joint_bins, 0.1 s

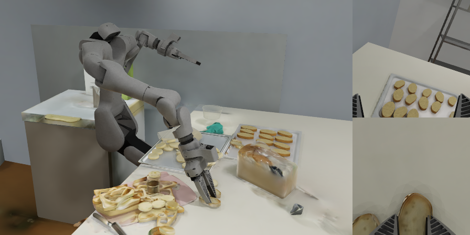R joints 5 -58 -108 -60 115 -49 -12, 660 -452 26, 40 0 -92, -15 -99 -7, 34. L joints 124 22 -91 -168 -148 56 55, 352 328 369, 94 0 -34, 11 -95 30, 119. Camera 972 -1659 803, -33 88 -34, 94 35 0

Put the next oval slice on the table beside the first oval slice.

128 128 128 128 128 128 128 103 128 128 128 128 128 128 128 252
